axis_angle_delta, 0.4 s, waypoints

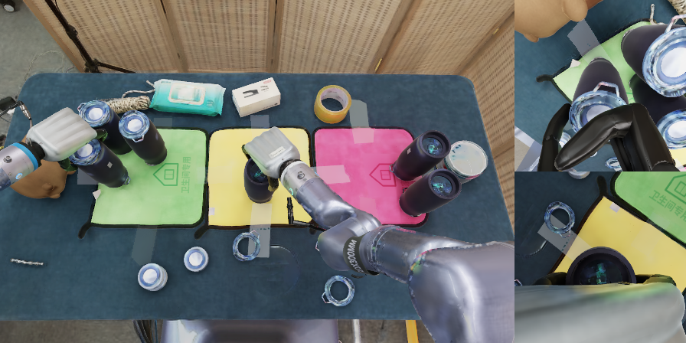R 488 -21 176, -15 20 -97, 81 59 0, 75, tips -10 85 130, -20 146 143, -27 81 91, -40 84 74, -56 80 64. L 523 374 182, -8 -11 -99, 83 -56 0, 74, tips 21 82 132, 34 142 144, 34 79 85, 49 83 74, 61 81 59. Camera 229 -18 865, 35 1 -94, 3 -100 0

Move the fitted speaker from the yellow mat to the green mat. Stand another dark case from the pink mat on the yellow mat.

right position: 0.2 0.2 -1.2; rotation: -0.21 0.01 -0.98 0.6; gripper: 5.3; thumb: 0.0 0.0 0.0; index: 0.0 0.0 0.0
left position: 0.0 0.1 -1.4; rotation: 0.69 -0.39 -0.61 0.1; gripper: 5.4; thumb: 0.0 0.0 0.0; index: 0.0 0.0 0.0
